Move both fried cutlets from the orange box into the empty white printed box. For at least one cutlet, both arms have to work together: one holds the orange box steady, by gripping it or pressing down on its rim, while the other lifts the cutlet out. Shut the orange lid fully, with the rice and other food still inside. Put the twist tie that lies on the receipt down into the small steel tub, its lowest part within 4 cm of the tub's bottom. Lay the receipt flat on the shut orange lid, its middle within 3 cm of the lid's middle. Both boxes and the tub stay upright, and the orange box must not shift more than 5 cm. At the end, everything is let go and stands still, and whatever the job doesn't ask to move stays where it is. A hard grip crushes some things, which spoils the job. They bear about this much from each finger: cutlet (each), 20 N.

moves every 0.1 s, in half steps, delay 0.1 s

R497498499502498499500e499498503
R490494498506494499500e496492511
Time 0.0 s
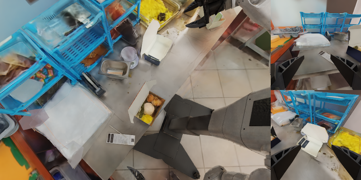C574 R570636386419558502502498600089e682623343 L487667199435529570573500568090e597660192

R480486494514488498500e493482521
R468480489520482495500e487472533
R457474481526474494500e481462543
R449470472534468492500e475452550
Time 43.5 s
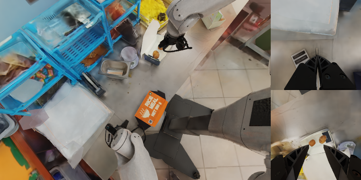C574 R549656361507597521418518445043e608544350 L476690247469593519555501584002e530598170

L524424601510488520498
L506426608509490518498
L481424609509488518498
L469424606509488518498
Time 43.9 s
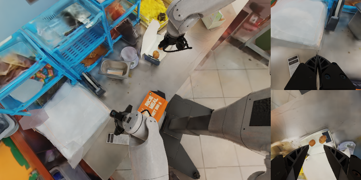C574 R549656361507597521418518445043e608544350 L478673266453586519543503590002e526596178

L456424603510486520498
L453424600510486520498
L449424596509486518498
L443424594509486518498
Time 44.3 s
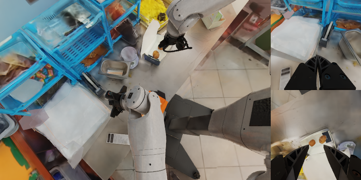C574 R549656361507597521418518445043e608544350 L470659284441579517532503595002e521595195

L440424591509486518498
L439424589509486518498
L439424589508484521498e508468605
L441424589508484521498e518468611
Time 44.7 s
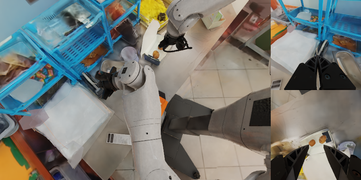C574 R549656361507597521418518445043e608544350 L457646301430570514521502598002e520592214

L467450556504494513498
L491476522
L496494502
L496494502
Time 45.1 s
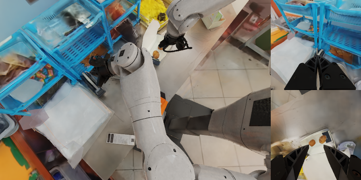C574 R549656361507597521418518445043e608544350 L452638310425565512516501599002e522589225

L499494503
L499494503
L499494503
hold
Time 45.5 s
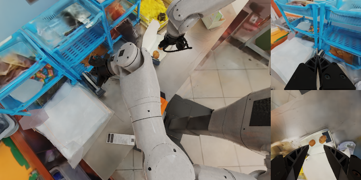C574 R549656361507597521418518445043e608544350 L451638310424564512516501599002e522589226

hold
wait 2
L502510513e504510513
L510536548e514532547
L530576585502500499498e534562584
